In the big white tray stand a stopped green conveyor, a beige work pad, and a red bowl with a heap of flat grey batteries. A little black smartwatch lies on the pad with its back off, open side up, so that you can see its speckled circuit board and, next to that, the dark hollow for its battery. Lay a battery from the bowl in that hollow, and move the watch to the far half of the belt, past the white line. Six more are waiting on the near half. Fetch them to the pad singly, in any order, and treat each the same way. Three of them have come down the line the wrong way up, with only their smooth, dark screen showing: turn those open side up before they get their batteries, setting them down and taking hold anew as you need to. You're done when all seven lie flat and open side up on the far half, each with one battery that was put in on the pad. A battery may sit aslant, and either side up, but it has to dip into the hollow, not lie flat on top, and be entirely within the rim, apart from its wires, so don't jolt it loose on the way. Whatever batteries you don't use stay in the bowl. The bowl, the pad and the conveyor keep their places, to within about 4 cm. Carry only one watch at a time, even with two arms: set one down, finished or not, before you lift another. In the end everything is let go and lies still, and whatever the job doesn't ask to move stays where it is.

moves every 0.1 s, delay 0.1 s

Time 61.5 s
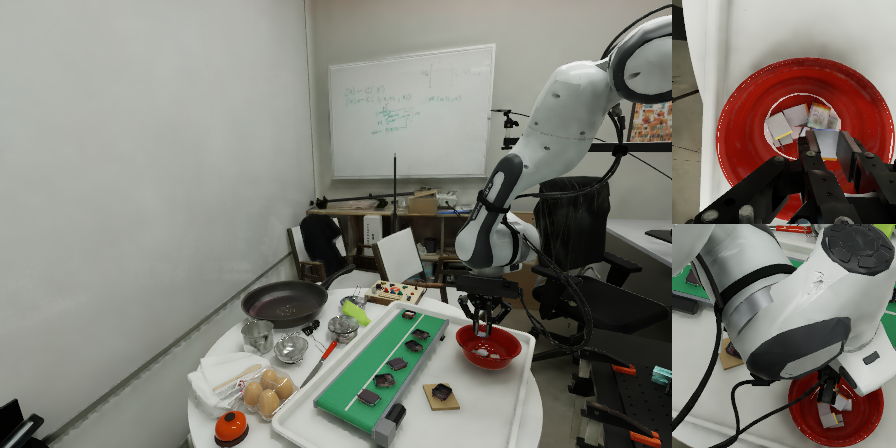C514 R591630445500600497408501540021e619475382

R469498469504432501490
R469498471503433501490
R473498476503440501490
R476498480503446501490
R482498487503459501490
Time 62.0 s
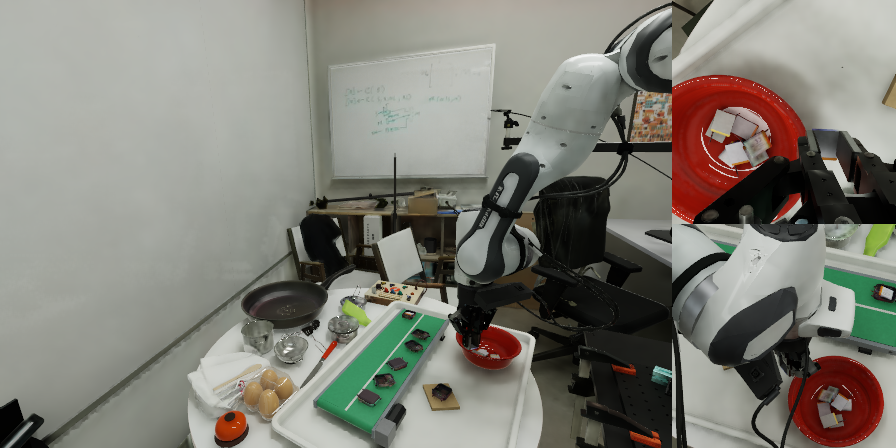C514 R579629433501600498408500460021e620474379

R486498492503468501490
R491498498503480502490
R494498501503487502490
R496499503502493502490
R497499504502495501490
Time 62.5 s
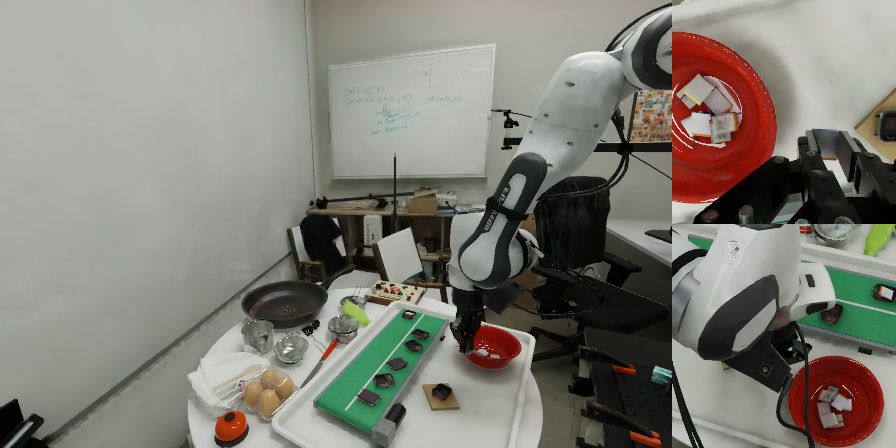C514 R575629429502600498426500433021e620473379

R497499504503497501490
R497499503503498501490
R497499502
hold
hold
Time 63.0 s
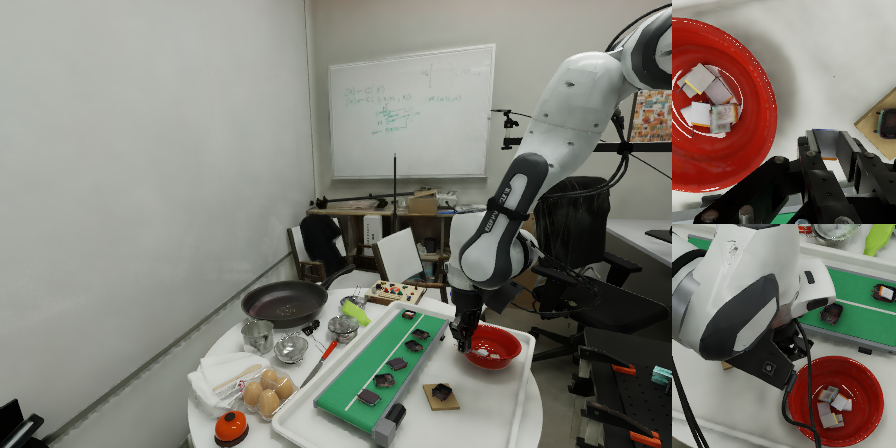C514 R574629430501600500428500430021e620473379

R502500499
R502500499
R502500499
hold
hold
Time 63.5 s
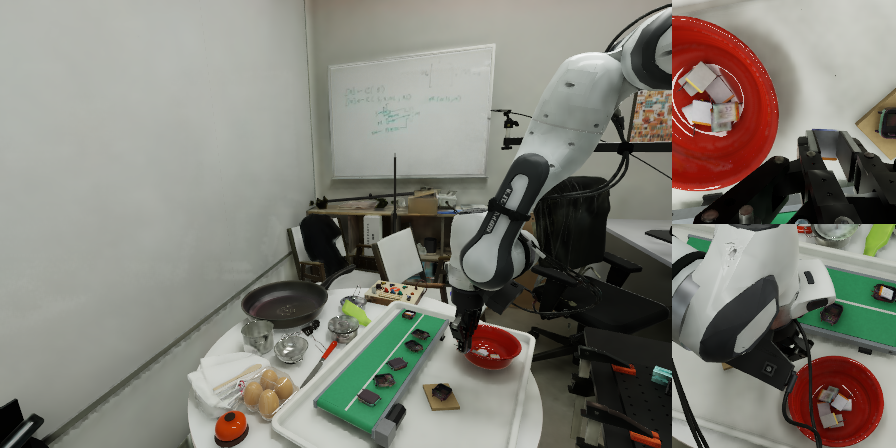C514 R574629430501600501429501430021e621473379

hold
hold
hold
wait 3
R499501498500496500490
R497502497499492500490
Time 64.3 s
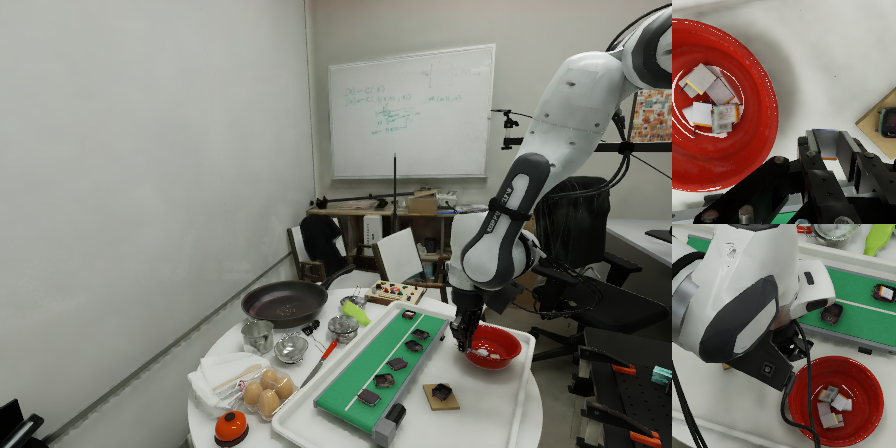C514 R574629430501600501428501431021e621473379

R493505494499482501490
R490507492499472501490
R485511490499458501490
R482515487499448502490
R478519485499440502490
